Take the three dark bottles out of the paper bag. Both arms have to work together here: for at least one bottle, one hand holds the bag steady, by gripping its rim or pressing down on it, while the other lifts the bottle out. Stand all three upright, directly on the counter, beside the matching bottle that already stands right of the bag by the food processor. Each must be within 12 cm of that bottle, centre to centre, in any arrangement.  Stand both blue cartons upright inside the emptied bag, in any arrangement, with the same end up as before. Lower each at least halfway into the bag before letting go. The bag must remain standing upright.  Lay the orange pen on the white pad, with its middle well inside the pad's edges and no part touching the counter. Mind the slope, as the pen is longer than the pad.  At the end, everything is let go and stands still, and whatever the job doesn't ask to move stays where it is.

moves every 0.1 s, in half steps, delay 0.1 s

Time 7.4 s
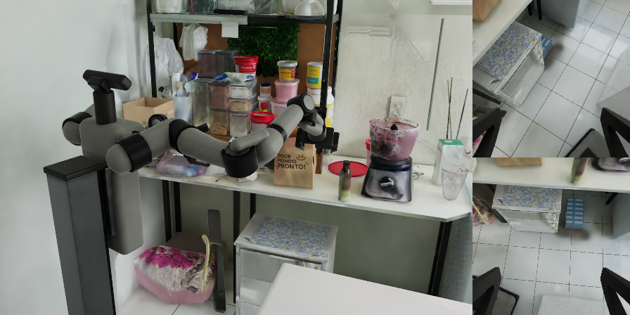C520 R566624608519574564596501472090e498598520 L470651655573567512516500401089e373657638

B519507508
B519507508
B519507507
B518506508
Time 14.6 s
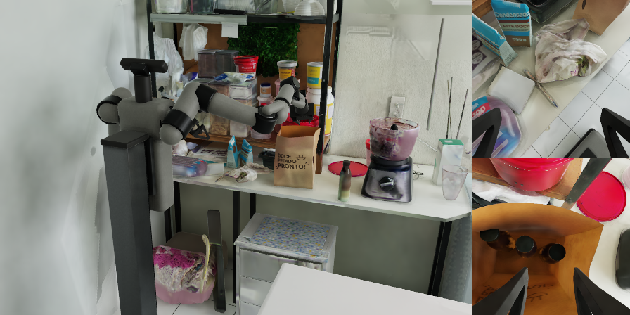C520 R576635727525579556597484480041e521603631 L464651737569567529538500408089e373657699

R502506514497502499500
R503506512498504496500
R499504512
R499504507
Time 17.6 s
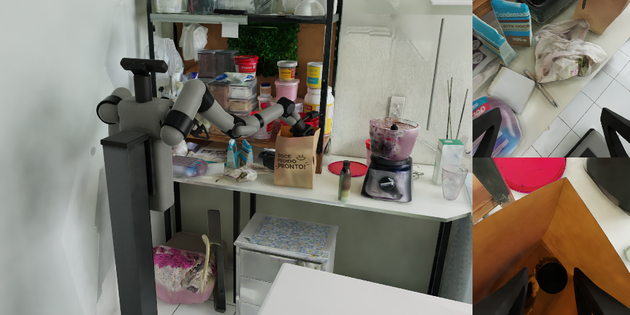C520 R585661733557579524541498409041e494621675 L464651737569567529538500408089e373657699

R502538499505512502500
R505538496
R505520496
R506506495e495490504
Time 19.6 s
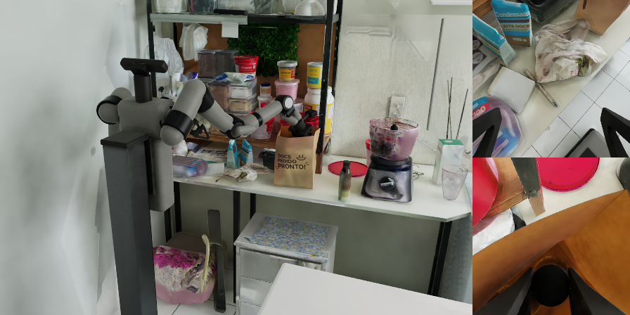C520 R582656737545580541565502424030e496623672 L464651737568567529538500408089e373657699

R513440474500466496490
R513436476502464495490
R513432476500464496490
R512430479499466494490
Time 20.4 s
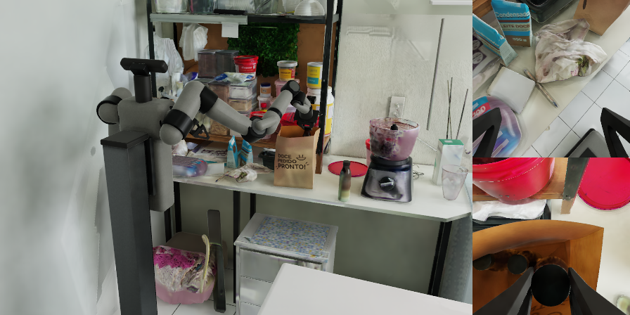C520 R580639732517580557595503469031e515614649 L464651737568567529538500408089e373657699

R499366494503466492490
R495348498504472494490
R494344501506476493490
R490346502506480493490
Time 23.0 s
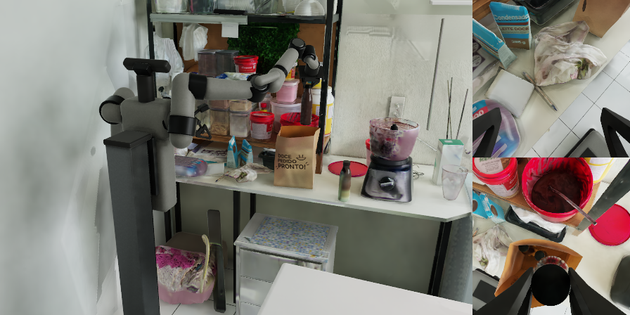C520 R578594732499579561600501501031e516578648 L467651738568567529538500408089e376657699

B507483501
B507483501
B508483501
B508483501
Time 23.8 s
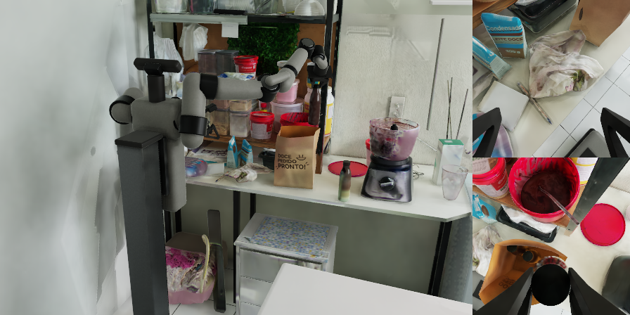C520 R588594733499579561600501501031e526578648 L477651738568567529539500408089e386657699

B508483501
B507483501
B507483502
B507483502
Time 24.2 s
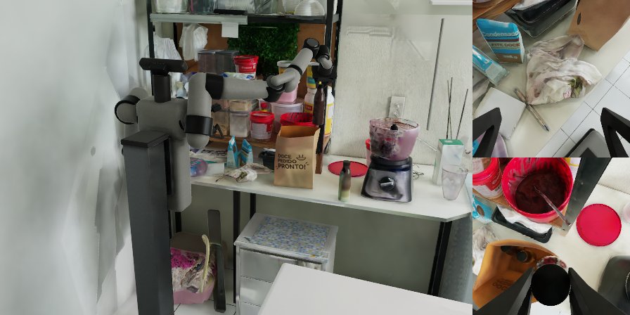C520 R592594733499579561600501501031e530578649 L481651738568567529539500408089e390657699

B508483501
B508483501
B508483501
B508482501
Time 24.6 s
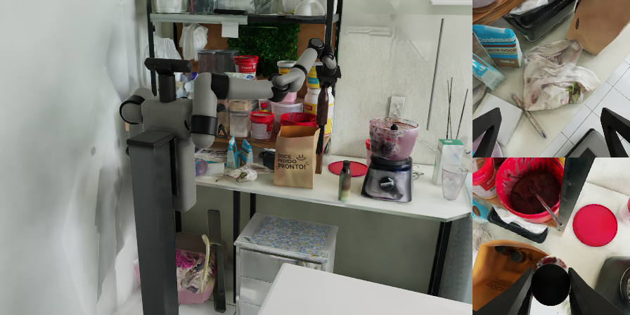C520 R597594733499579561600501501031e535578649 L486651738568567529539500408089e395657699

B506487501
B504491501
hold
hold
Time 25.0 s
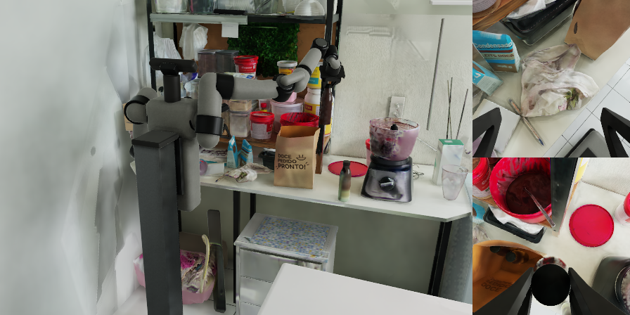C520 R600594734498579561600501501031e539579648 L489651738568567529539500408089e398657699

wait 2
R511508484500508500490
R520516467500516500490
R532536449498526501490
R542552437496530502490
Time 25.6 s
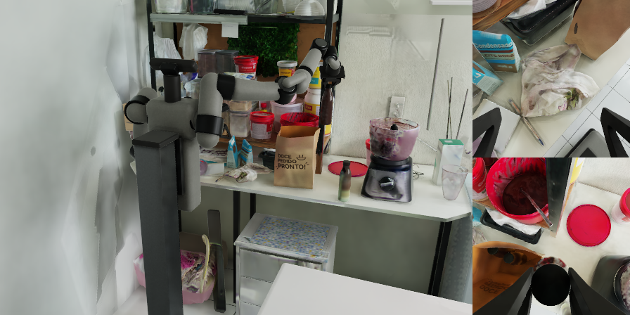C520 R602596730505578562600499493031e541582645 L488651738568567530539500408089e398657699

R541558440496528502490
R538560442496526502490
R534560443498526501490
R533560446497526503490
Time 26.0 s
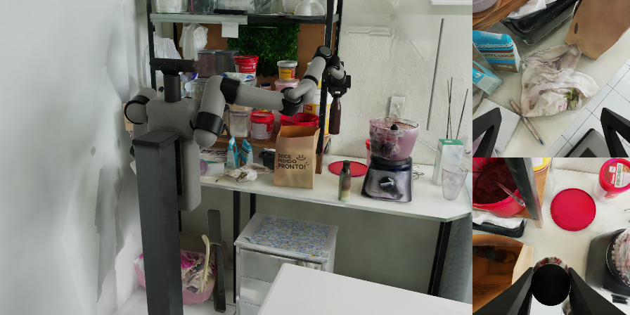C520 R608603721514578561597499478031e545590638 L488651738568567530539500408089e398657698

R524574461497526503490e508556483
R512584477496526502490
R503584488496524502490
R500590496497516503490
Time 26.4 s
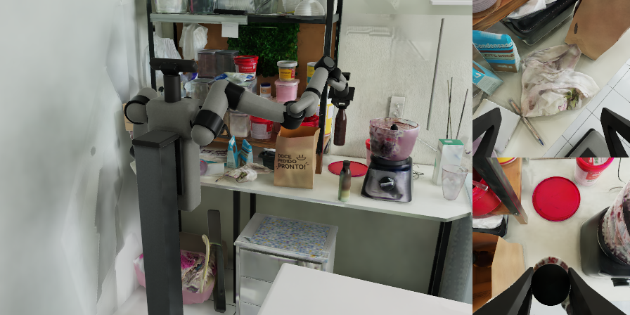C520 R613617714527578557591499458031e546604635 L489651738568567530539500408089e398657698

R496592500497508503490
R496590500497504503490
R497558499
R499554498
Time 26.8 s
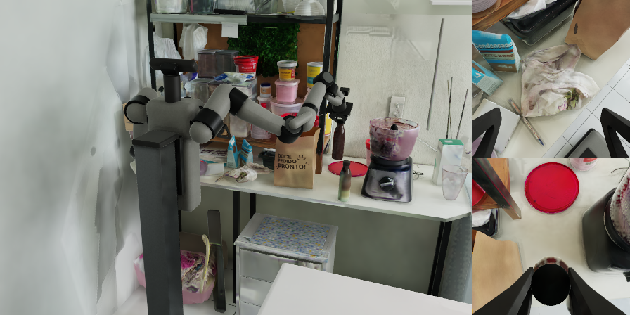C520 R612632714526579555589502454031e545616636 L489651738568567530539500408089e398657698

R502558499499502498490
R503578497
R494562501
R495562498499502503490
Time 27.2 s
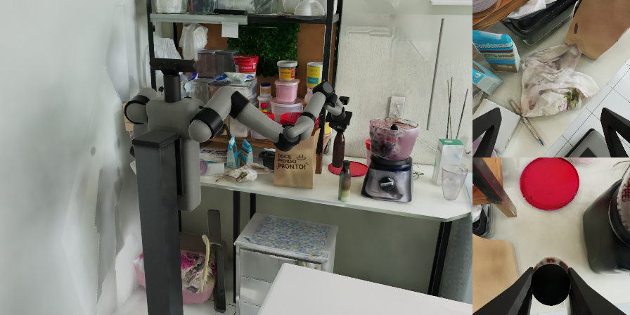C520 R612644714527579555589502454031e543624636 L489651738568567530539500408089e398657698

R501558497
R501574497499504498490e487536490
R494560501e493520490
R493562499
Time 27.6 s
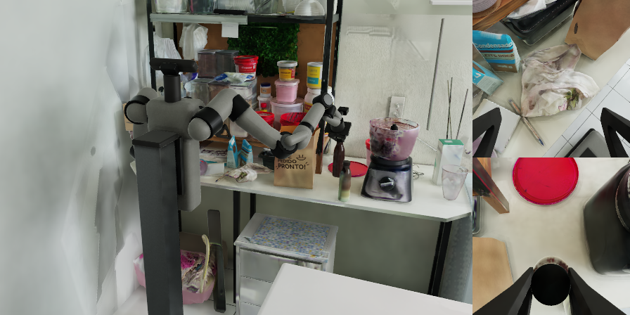C520 R613652714530579554588500452031e541630636 L489651738568567530539500408089e398657698

R500562500500502500490
R501560497
R494564496
R498560495
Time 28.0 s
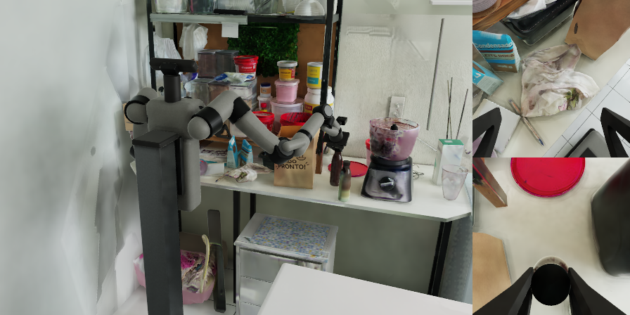C520 R612665714529579554587501451031e538635635 L489651738568567530539500408089e398657698

R501534497
R499516498
R498508496498500501519
R498508496498500501519
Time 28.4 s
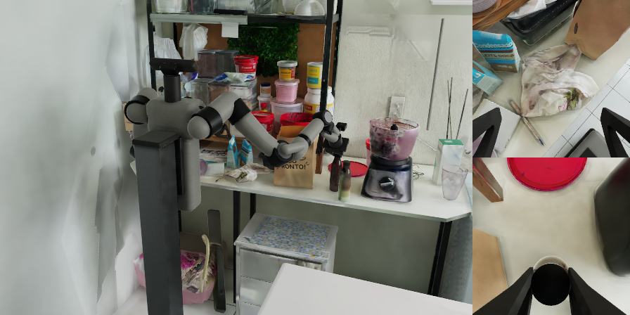C520 R613668714530579554587501451031e537637635 L489651738568567530539500408089e398657698

R498508496498500501517
R498508496
R498508496
R497506497
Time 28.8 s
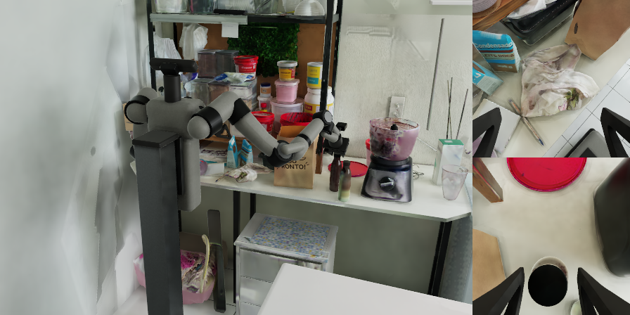C520 R613668714530578554587501451047e538636635 L489651738568567530539500408089e398657698

R497504499
R497478497
R498454495
R495424498500496500500
R497398499502492499500
R494380507503484501494
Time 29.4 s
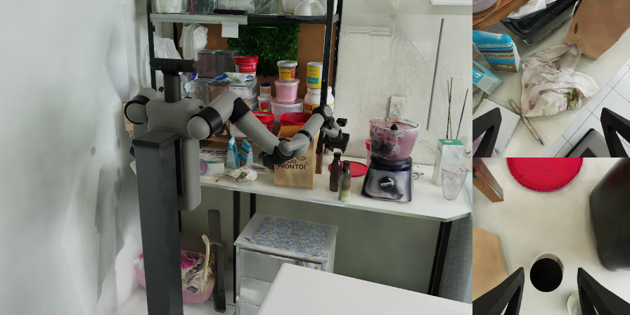C520 R613657713530579554588500452047e540631634 L489651738568567530539500408089e398657698

R491378509500478500494
R468392521500472500500
R448408525498468501500
R431450533497470503500e513442481
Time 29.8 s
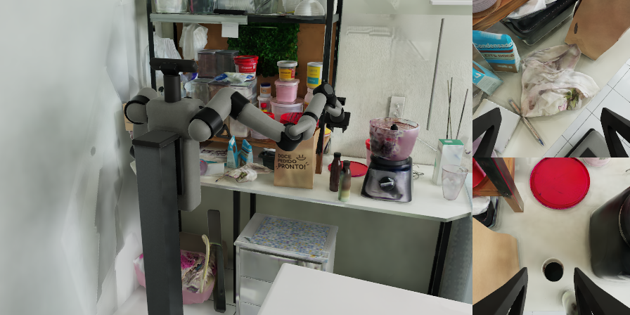C520 R608636716520579558595499468041e545618631 L489651738568567530539500408089e398657698

R429482532496474502500e507466486
R436496528496478500500
R432502530496478500500
R429504532496478502500
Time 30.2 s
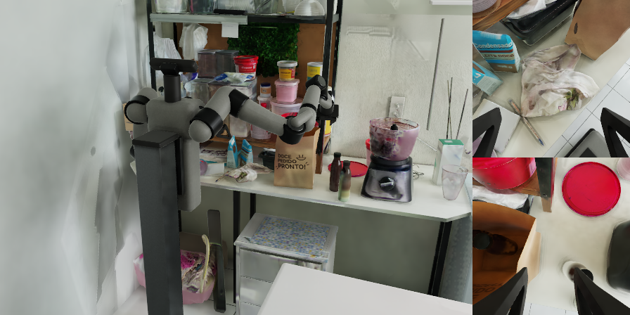C520 R595635722511581558599499484041e547612629 L489651738568567530539500408089e398657698

R425502533497476503500
R431504531497478503500
R438502528499480503500
R448498525499482503500e502480504
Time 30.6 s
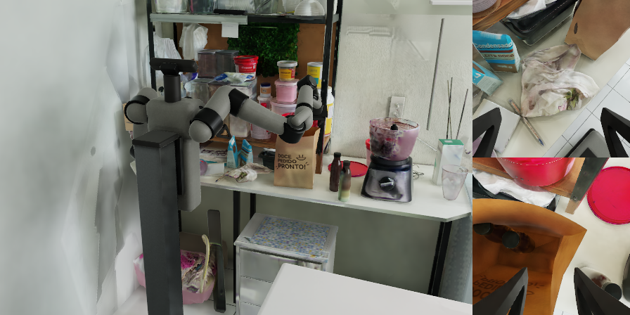C520 R583636728503582557600498497041e547611630 L489651738568567530539500408089e398657698

R454500520500486504500e502478504
R469496514498490501500
R490492507
R486494508
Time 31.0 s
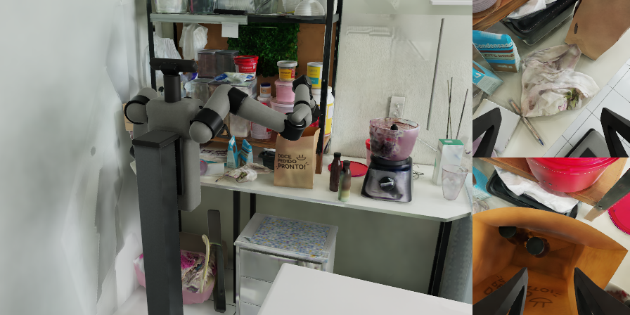C520 R575637731497583556600501505041e547609631 L489651738568567530539500408089e398657698

R484498507501496502500
R482500508501494502500
R479500507498494501500
R478500510498494501500e500482500
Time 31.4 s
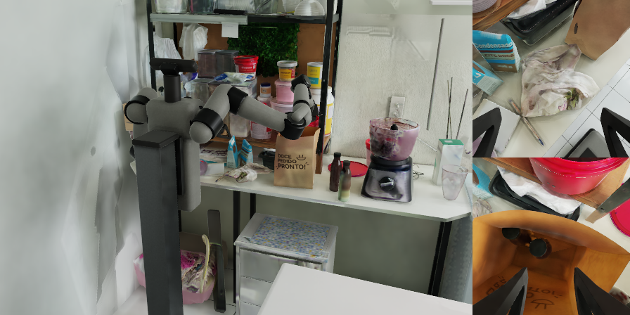C520 R573637732496583556600500507041e547608631 L489651738568567530539500408089e398657698

R478496510501494502500e502480499
R487494506
R502496499
R500496500
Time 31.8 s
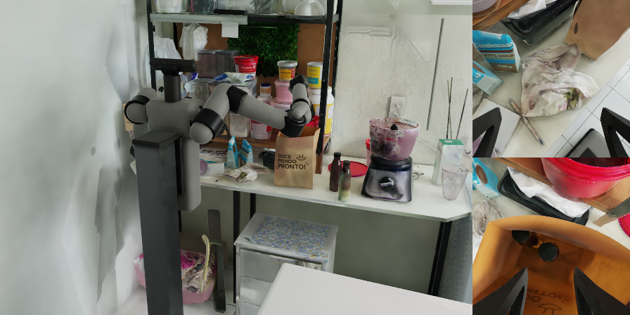C520 R570637734494583555599501510041e547607631 L488651738568567530540500408089e398657698

R500494500
R500496500
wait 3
R495524504
R490550511500504500500
R484576514498508501500
R479586516497508503500
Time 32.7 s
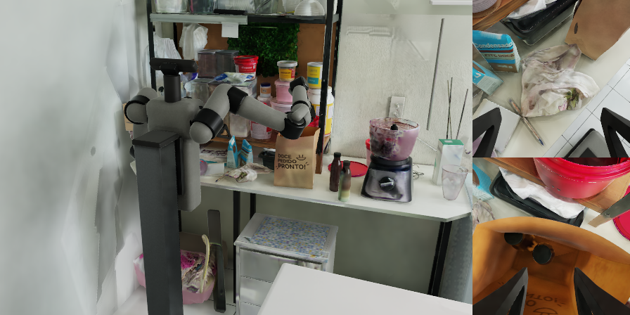C520 R571641735497582557600498507041e546610632 L489651738568567530539500408089e398657698

R483584516498508505500
R491550509
R494552507500504500500e493520503
R496564511500506500500e491526504
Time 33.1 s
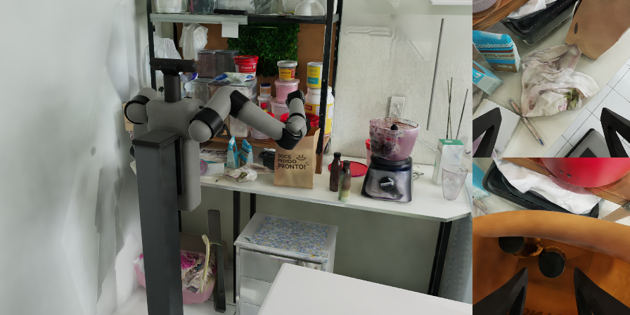C520 R569655738500582557600499502041e544620635 L489651738568567530539500408089e398657698

R493558510
R492556506497504503500
R493548510500506500500
R495530509
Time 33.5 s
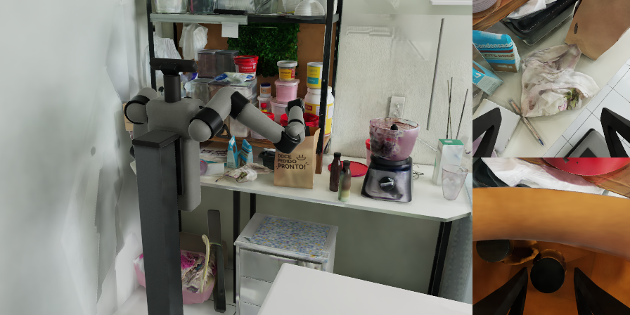C520 R569664739501583556600500498041e543624635 L489651738568567530539500408089e398657698

R493518503
R498504501498500501460
R498500501500500500460
R496500502500500500471
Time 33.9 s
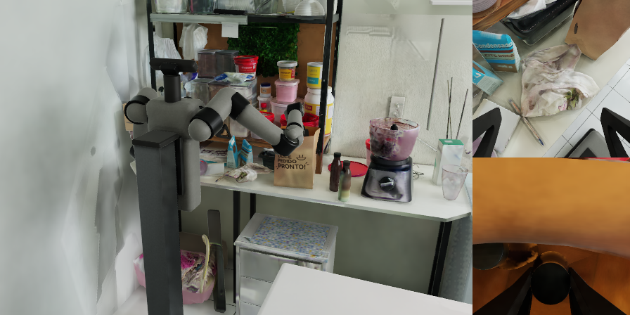C520 R568667739501583556600501497030e542626636 L489651738568567530539500408089e398657698

R496502500500500500471
R496500502500498500471
R499476498
R503452497
R503430497
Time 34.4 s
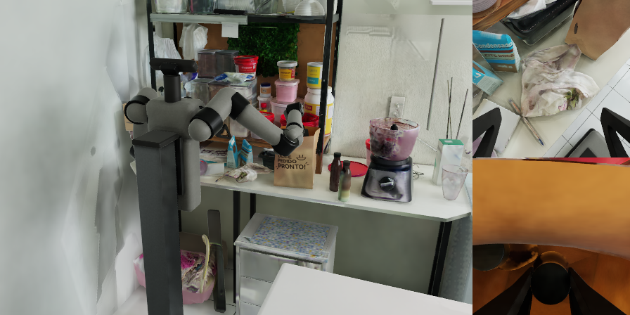C520 R568667738501584554600500497030e542625636 L489651738568567530539500408089e398657698

R509408500
R511386500
R511376495e519420498
R512368492e517406495
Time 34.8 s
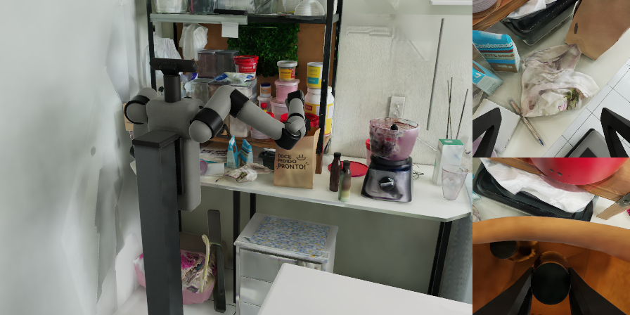C520 R568650738500584554600502498030e544616637 L489651738568567530539500408089e398657698

R517364490503498497490
R521364488
R516366486
R516366486504498498490
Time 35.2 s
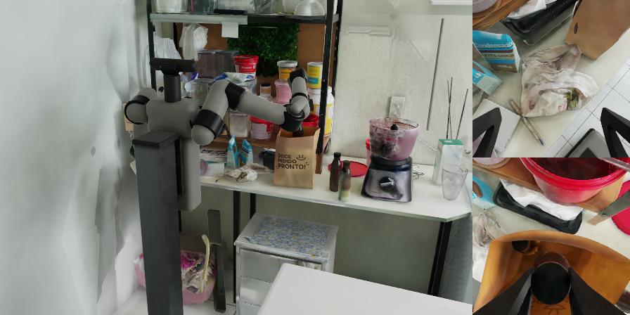C520 R570627736499584555600501500030e546598636 L489651738568567530539500408089e398657698

R518364486e485386491
R519364485e477384493
R518356486505498498490
R512376492507496497490
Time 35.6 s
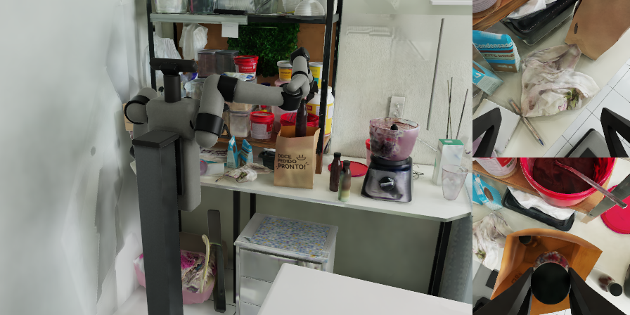C520 R574606732498585553600502500030e543581636 L489651738568567530539500408089e398657698

R509400496507498497490
R495450502
R493482503
R495494502
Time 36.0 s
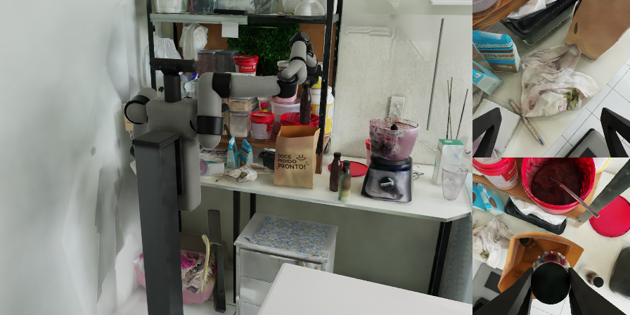C520 R576594731500583555600500500030e540572636 L489651738568567530539500408089e398657698

R496494502
R496494502
R496492502
R498492501
R498494501
R498494501
R500494500
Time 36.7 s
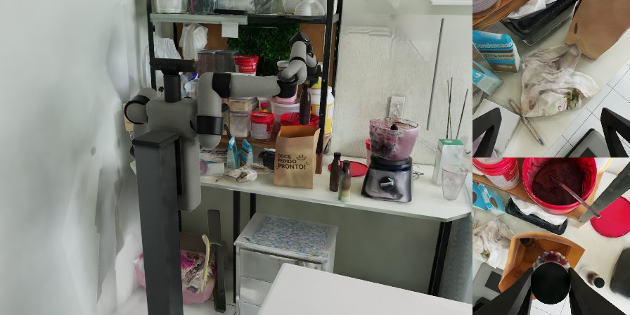C520 R576594732500583555600500500030e540572636 L489651738568567530539500408089e398657698

R500494500
R500494500
R500494500
R500496500
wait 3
R524500485500506500490
R546500471500512500490
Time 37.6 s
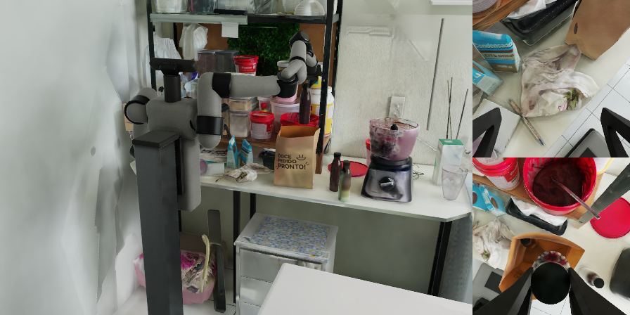C520 R576594732500583556600500501030e540572635 L489651738568567530539500408089e398657698

R565504458500516500490
R573508452500520500490
R573508452500518500490
R551508467500514500490
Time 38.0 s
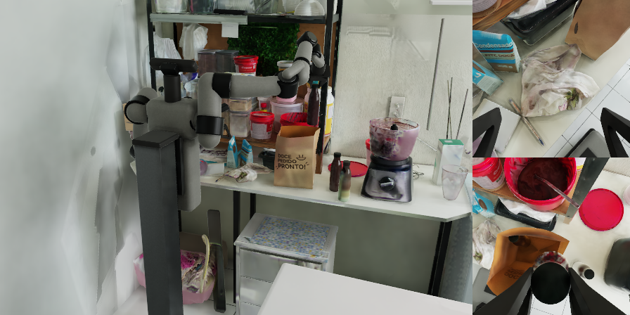C520 R588594725505582557600501490031e540572633 L488651738568567530540500408089e398657698

R550514465499514498490
R554520463500514500490e501494482
R569526454499518498490e501494482
R553516461499516498490
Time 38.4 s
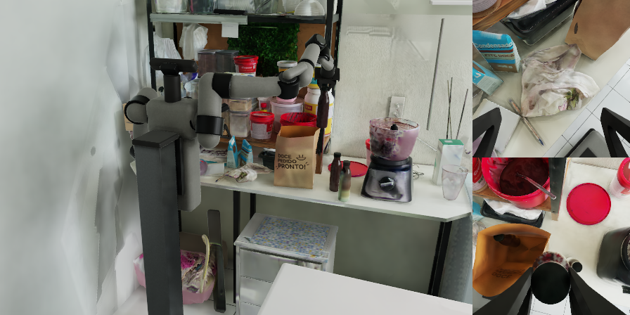C520 R596596719509582557599501483031e541573631 L489651738568567530540500408089e398657698

R549516467501514497490
R552524468502514499490
R566540456499518498490
R549532463497514499490
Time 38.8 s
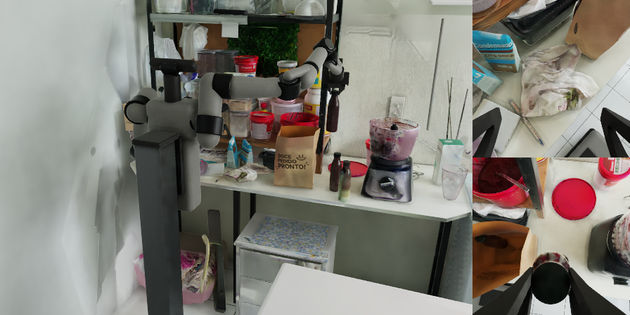C520 R605599713514581557597501475031e541573629 L489651738568567530539500408089e398657698

R545532464497514499490
R553524466501514497490
R566532455501518497490
R548530461497516499490
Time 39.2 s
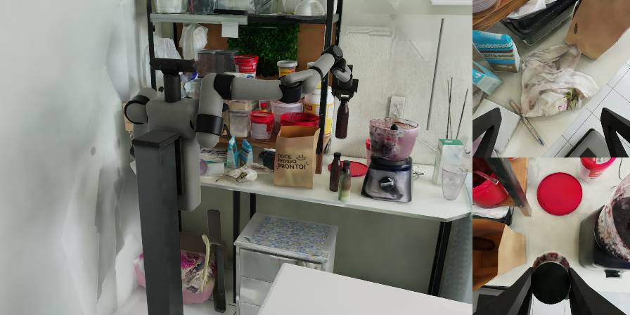C520 R616606706520580556594501465031e543576628 L489651738568567530539500408089e398657698

R538542472496518500490
R538552481496522500490
R540568478496524502490
R520582491495518502490
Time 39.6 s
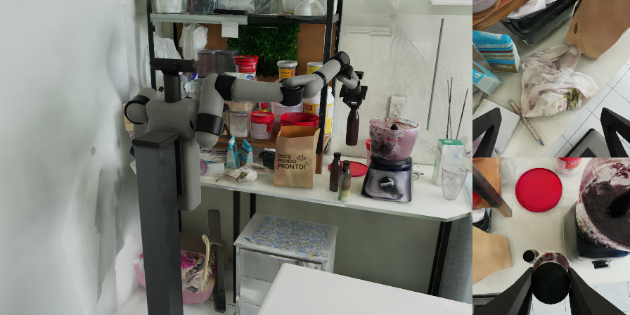C520 R624613701528580552588500452031e544580629 L489651738568567530539500408089e398657698

R506586499495512502490
R502582504495510502490
R501554502496508502490
R504554498497506499490
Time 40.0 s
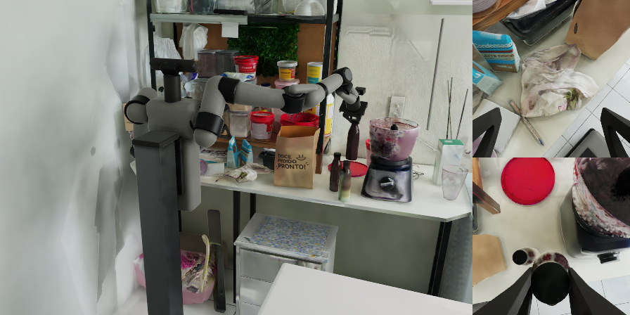C520 R625629702529583548584501446031e545586629 L489651738568567530539500408089e398657698

R502562499
R502580495496504500490
R505562487494504501490
R504560489496504500490
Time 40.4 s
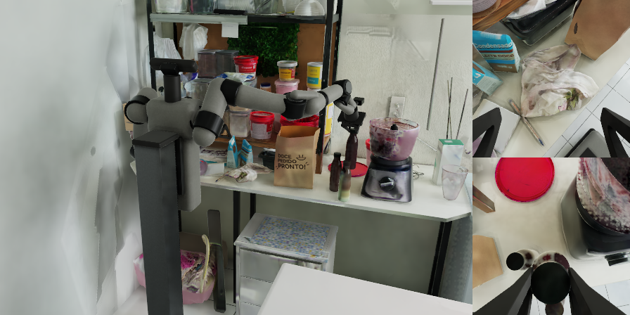C520 R625641702530583547583501445031e546591629 L489651738568567530539500408089e398657698

R502564499
R502582495496504500490
R501564488494504501490
R499564494
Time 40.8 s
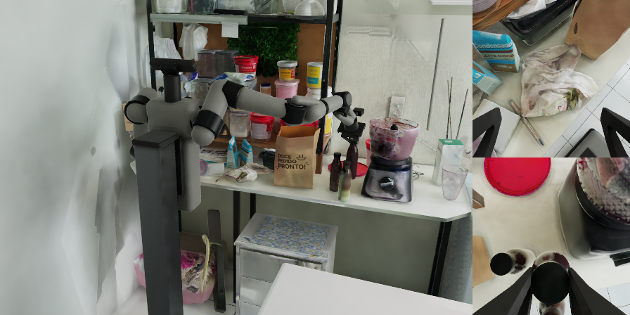C520 R625653702531583546582501443031e547596629 L489651738568567530539500408089e398657698

R500564500498502501490
R501570497
R498572495
R501566493
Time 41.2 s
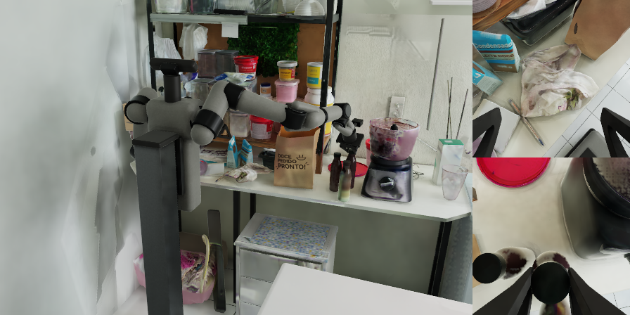C520 R625662703530583547582502443031e547601630 L489651738568567530539500408089e398657698

R504538494
R504516494
R500504496497502499519
R501504493497502499519
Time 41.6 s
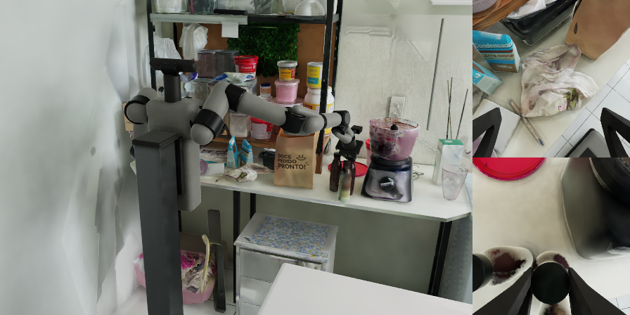C520 R625668703530583547582502443031e547604631 L489651738568567530539500408089e398657698

R501504493497502499518
R499508494
R499508494
R498506495
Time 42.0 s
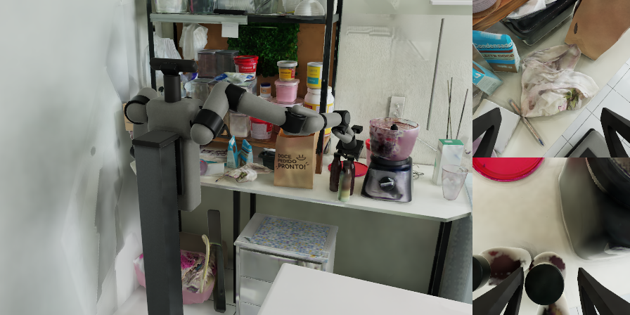C520 R626668702532583546582501443048e547604631 L489651738568567530539500408089e398657698

R498502496
R498476496
R497452493
R499430492499498498500
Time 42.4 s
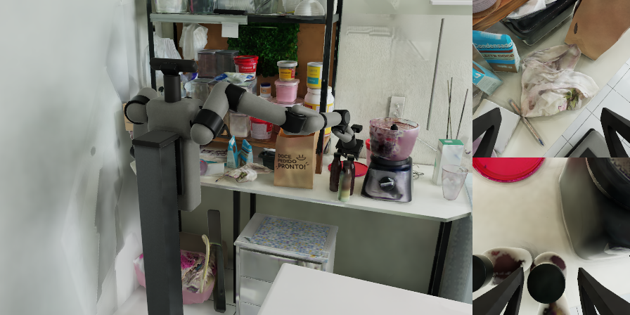C520 R625665702531583546582501443048e547602630 L489651738568567530539500408089e398657698

R501416497501494497500
R498426496
R494430501499490503493
R489430505499484503493
